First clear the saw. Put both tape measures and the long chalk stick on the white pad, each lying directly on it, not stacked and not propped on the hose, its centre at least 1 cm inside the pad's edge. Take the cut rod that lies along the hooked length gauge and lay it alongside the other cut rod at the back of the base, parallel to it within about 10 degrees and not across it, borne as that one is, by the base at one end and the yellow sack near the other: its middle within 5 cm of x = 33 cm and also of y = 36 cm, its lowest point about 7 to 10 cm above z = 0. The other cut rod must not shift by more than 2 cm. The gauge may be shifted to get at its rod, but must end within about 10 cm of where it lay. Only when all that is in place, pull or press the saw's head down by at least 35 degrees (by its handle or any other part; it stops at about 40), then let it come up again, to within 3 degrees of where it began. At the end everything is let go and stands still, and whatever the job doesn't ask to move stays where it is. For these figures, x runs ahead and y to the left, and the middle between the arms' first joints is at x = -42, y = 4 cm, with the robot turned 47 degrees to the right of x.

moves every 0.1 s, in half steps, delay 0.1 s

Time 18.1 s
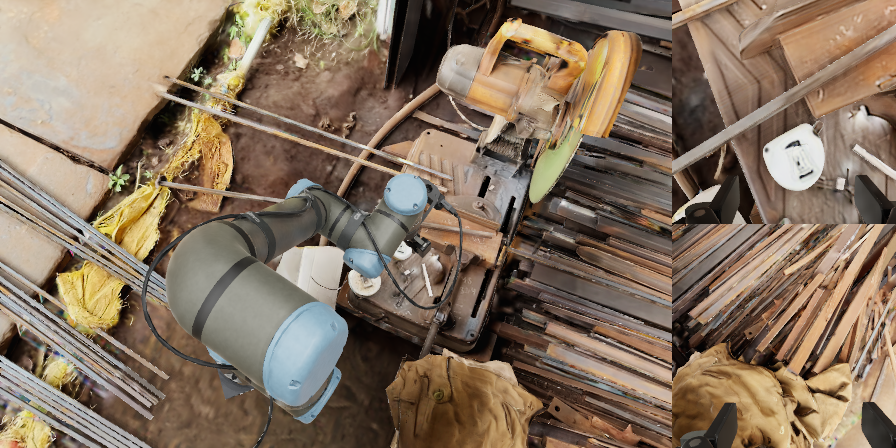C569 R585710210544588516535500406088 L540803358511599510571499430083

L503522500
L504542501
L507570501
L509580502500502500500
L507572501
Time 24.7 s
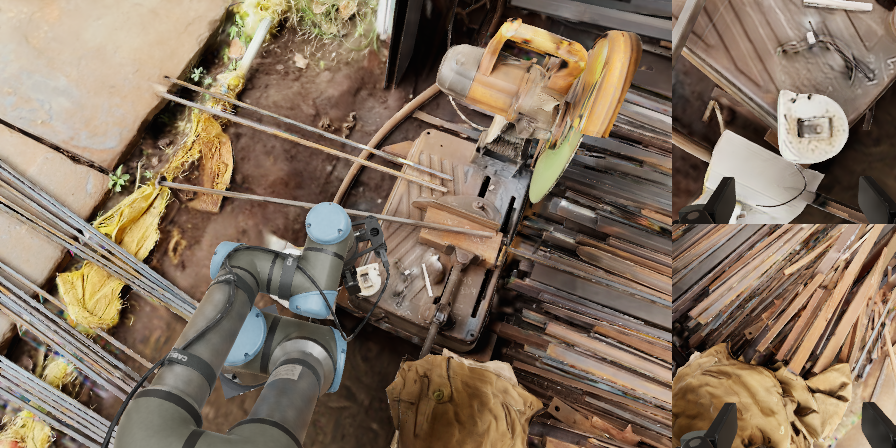C569 R585710210544588516535500406088 L511801338516599503530498405087

L530510489
L512502495
hold
hold
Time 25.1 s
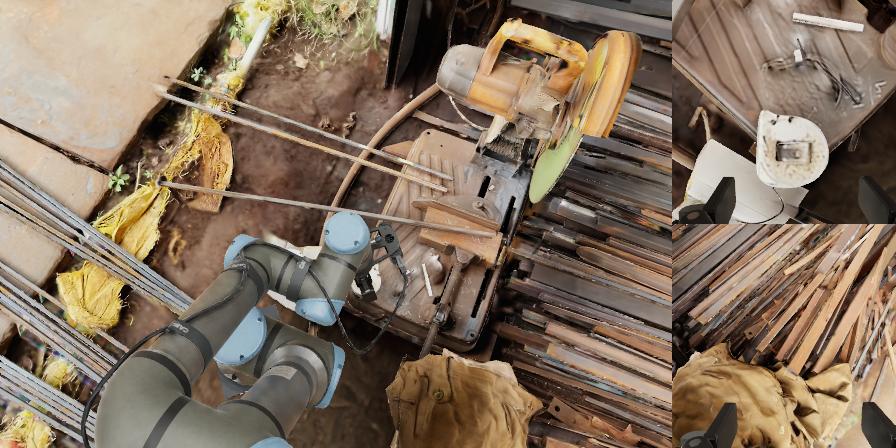C569 R585710210544588516535500406088 L517802336515599504533498406087

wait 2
L503520503
L509542505500502500500
L513570503
L516580503500504500500
L511570499
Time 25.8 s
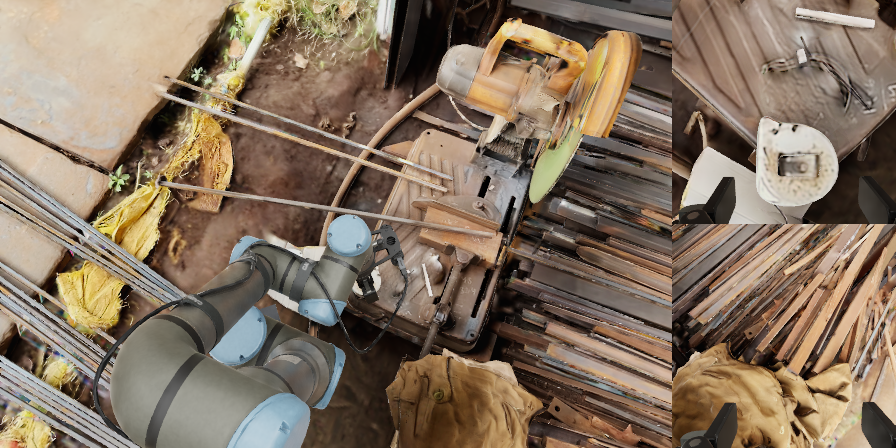C569 R585710210544588516535500406088 L519812337516599504532498405087

L508552499
L504526498
L501512498
L500500497500500500460
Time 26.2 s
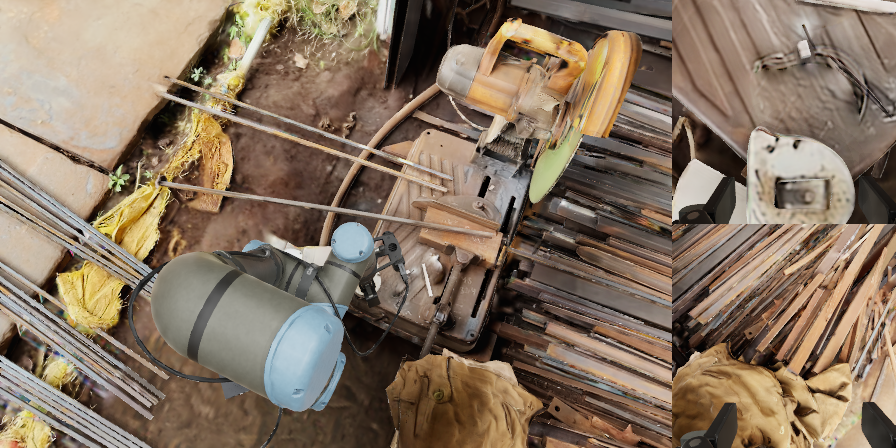C569 R585710210544588516535500406088 L520819337515599503532498405087

L500500497500500500460
L500496497499500502460
L500494497499500502460
L500494500500500500460
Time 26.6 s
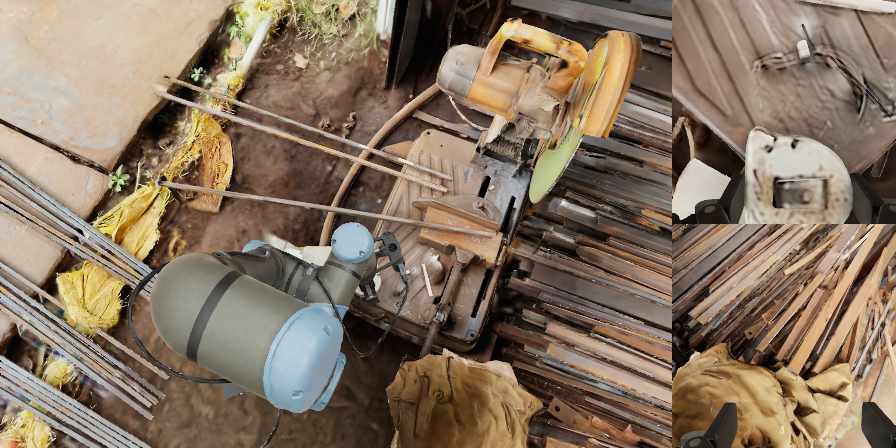C569 R585710210544588516535500406088 L520818337515599503532498405075

L500498500501500498460
hold
hold
hold
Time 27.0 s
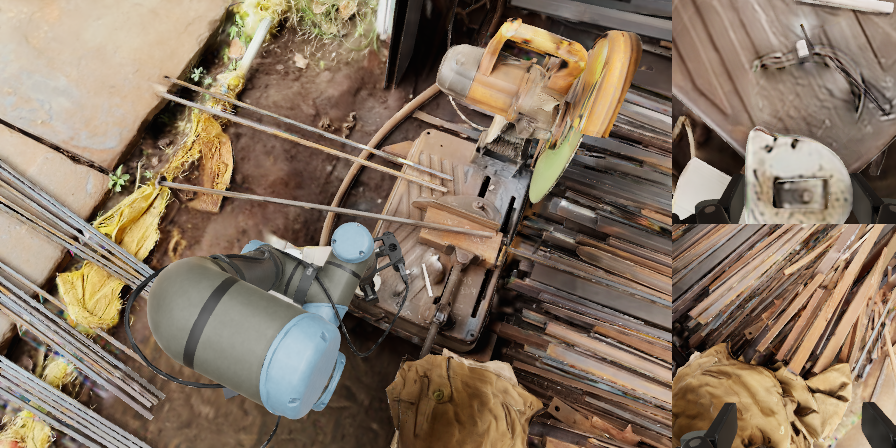C569 R585710210544588516535500406088 L520818337515599503532498405075

hold
L495478503
L489458507
L472448521501512496490
L457456532501524490490
L443480548503544484490
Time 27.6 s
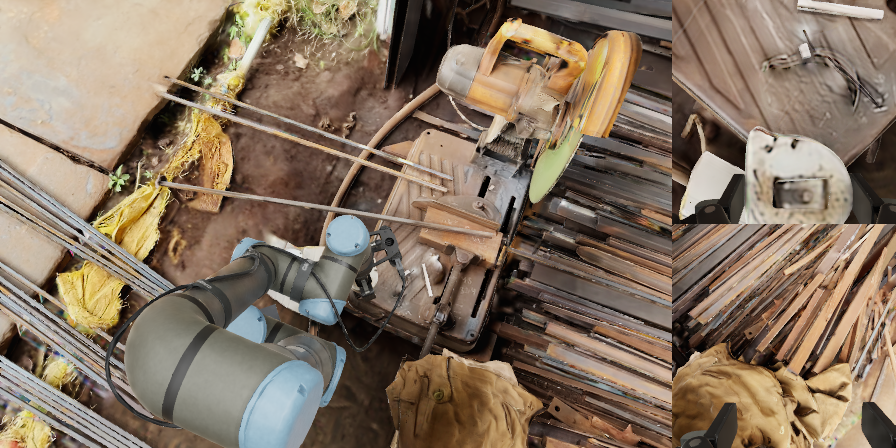C569 R585710210544588516535500406088 L516811339517599503528498404075

L439500553504556480490
L435524558504564477490
L434534559504566474490
L440556554504562477490
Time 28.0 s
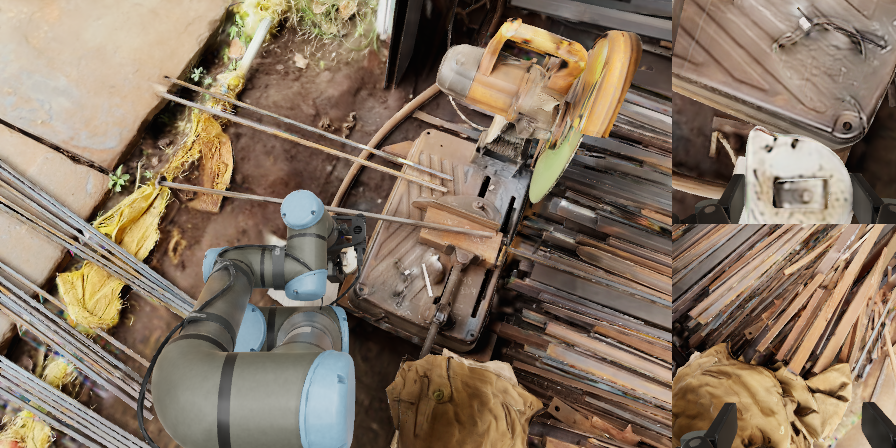C569 R585710210544588516535500406088 L504813350531595496488499401075

L446570548504558477490
L468602528502538486490
L483624514501524490490
L501614496500508497490
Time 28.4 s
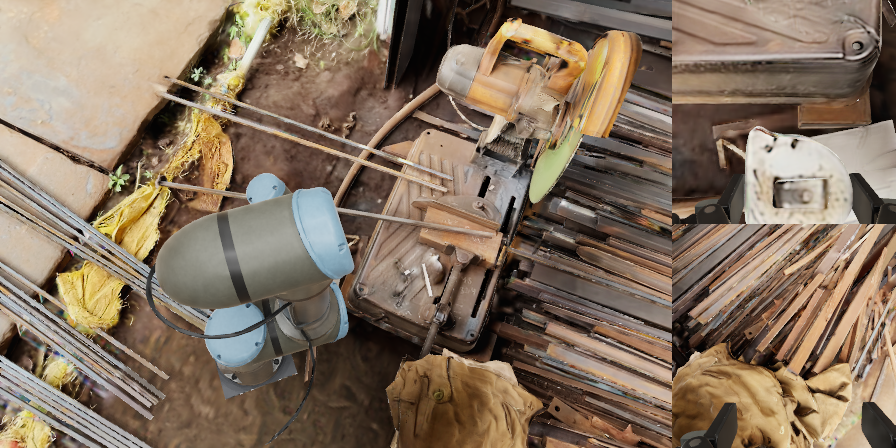C569 R585710210544588516535500406088 L496826357539591488462504408075

L502588494
L502554494
L501542496
L501520498
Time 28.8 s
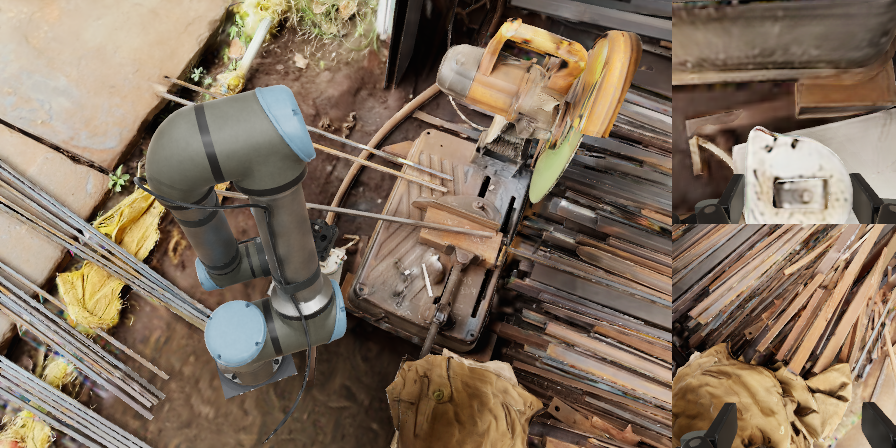C569 R585710210544588516535500406088 L497842356539591487460504409075

L501508498
hold
hold
hold
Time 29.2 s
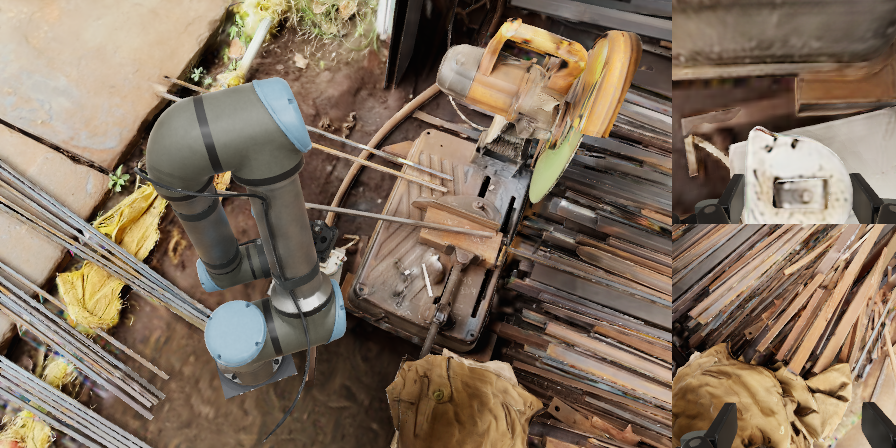C569 R585710210544588516535500406088 L497843356539591487460505409075

hold
L501500498500500500514
L501500498500500500512
L500500500500500500512
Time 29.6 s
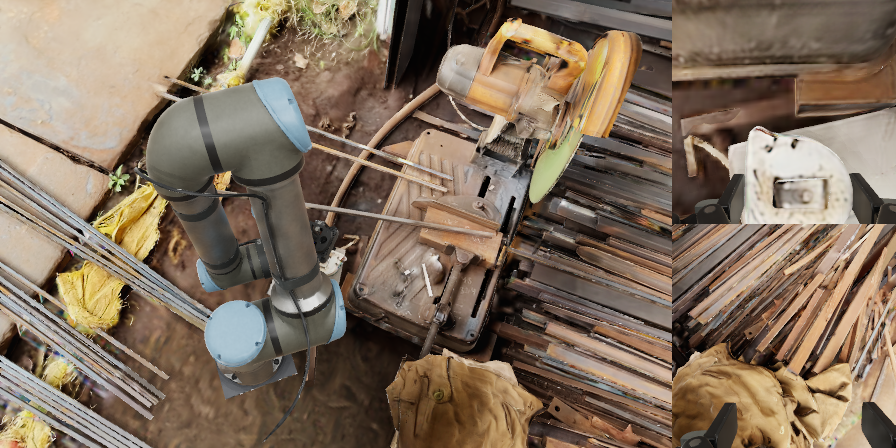C569 R585710210544588516535500406088 L497843356539591487460504409078

L500500500500500500507
L497476503
L496450507
L496404507503508503500
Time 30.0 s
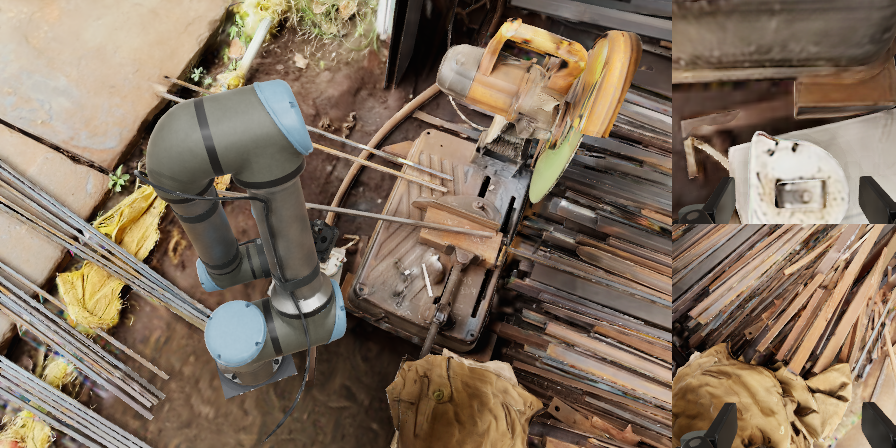C569 R585710210544588516535500406088 L497839356539591487460504409087

L498378506505516504500
L517360496509538511482
L536362486514556515482
L576386473516568519469
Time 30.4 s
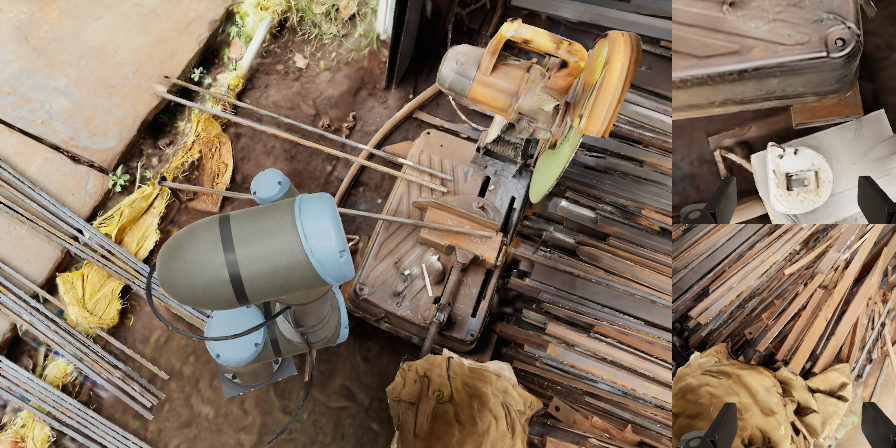C569 R585710210544588516535500406088 L499816355532593484442506419070

L598410468517570517485
L630446462514566517473
L640464459515564516486
L651484458513560516474
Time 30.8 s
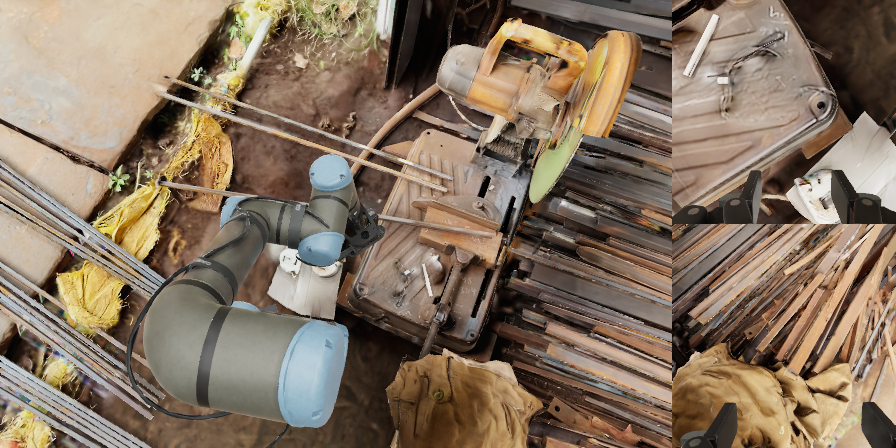C569 R585710210544588516535500406088 L517804350516597483415505447047

L651486458514560515487
L644496460511546512483
L633504461508534509495
L600512472503516505494
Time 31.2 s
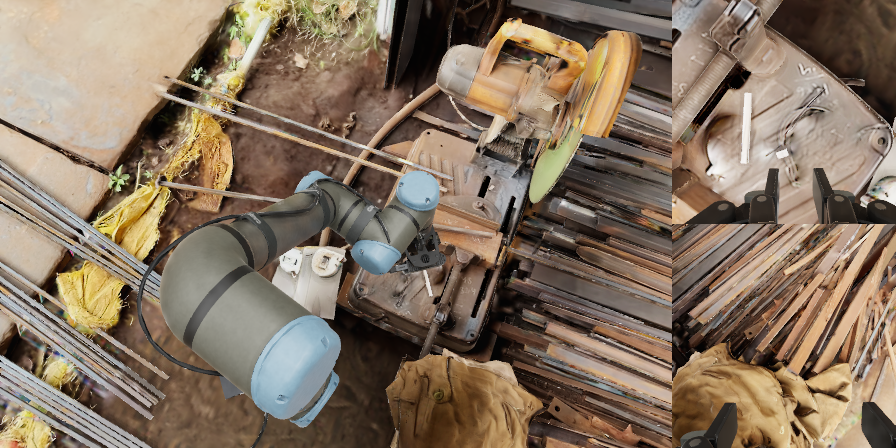C569 R585710210544588516535500406088 L547802341502599488402499480023

L574512479502508501500
L535508490
L517502496
hold
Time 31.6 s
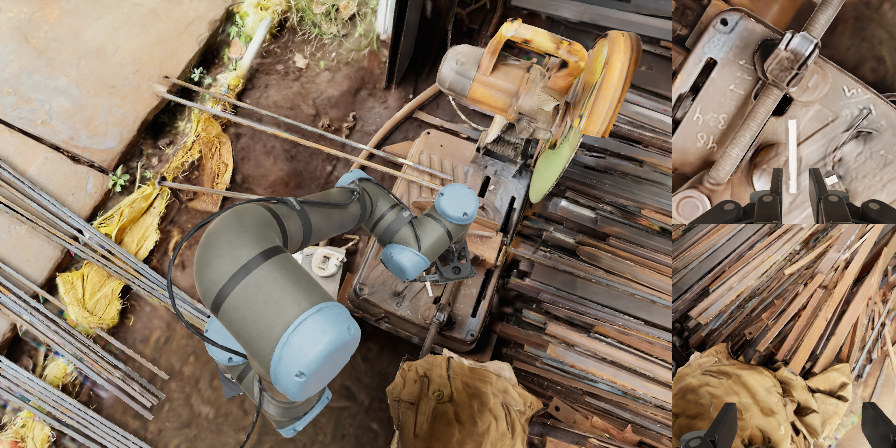C569 R585710210544588516535500406088 L556804339501599488401499484022

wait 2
L500520497
L498538496
L498566493502498501500
L499578492502496501500
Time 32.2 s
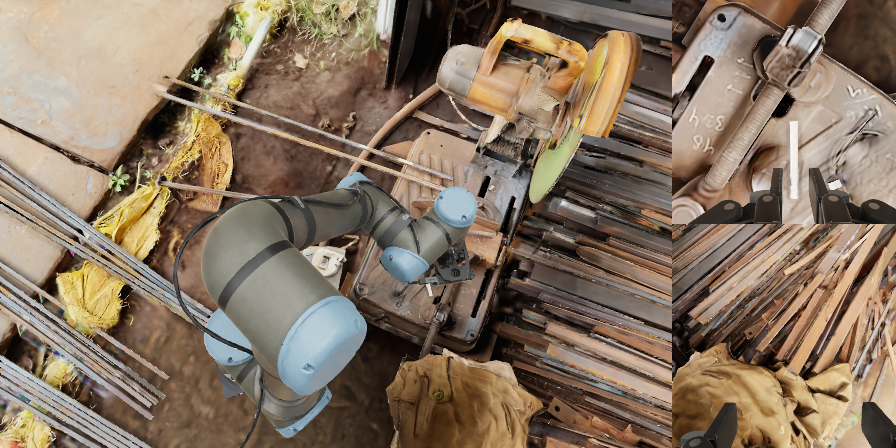C569 R585710210544588516535500406088 L556808338501599488401499483022

L499572492
L498554493
L500528497
L500518497
